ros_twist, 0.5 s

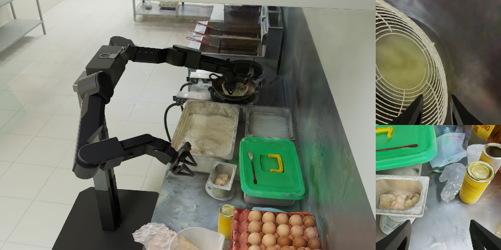R 442 -372 249, 83 -5 -55, -10 -99 -5, 59. L 599 463 168, 10 21 -97, -14 -96 -23, 27. Camera 549 -1548 1284, -9 82 -56, 99 11 0

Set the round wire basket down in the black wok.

right_twist: {linear: {x: 0.000, y: 0.000, z: 0.000}, angular: {x: 0.00, y: 0.00, z: 0.00}}
right_gripper: {position: 0.060}
left_twist: {linear: {x: -0.007, y: -0.020, z: 0.060}, angular: {x: 0.00, y: 0.00, z: 0.00}}
left_gripper: {position: 0.028}
